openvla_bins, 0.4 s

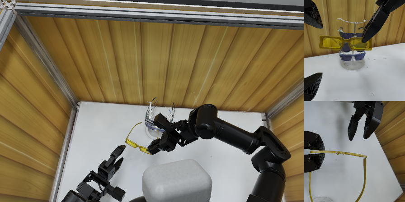R -15 230 1084, -64 42 64, 29 -64 71, 5. L -128 239 1094, 51 -48 72, -19 75 64, 92. Camera 1270, 1 -45 -89

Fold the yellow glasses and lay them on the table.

126 129 133 121 127 129 0 128 128 128 128 128 128 255
